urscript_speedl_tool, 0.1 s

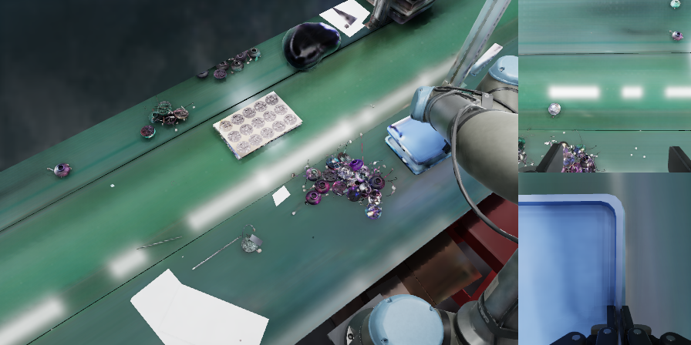R 521 963 641, -2 100 3, 49 3 -87, 6. L -522 580 56, -28 87 41, 83 1 56, 88. Camera 1023, 0 86 51, 100 0 0

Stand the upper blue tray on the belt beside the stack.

speedl(in_tool([-0.069, -0.050, -0.046, 0.02, 0.02, -0.03]), a=5) # right
rq_move(255) # right
speedl(in_tool([0.000, 0.000, 0.000, 0.00, 0.00, 0.00]), a=5) # left
rq_move(0) # left
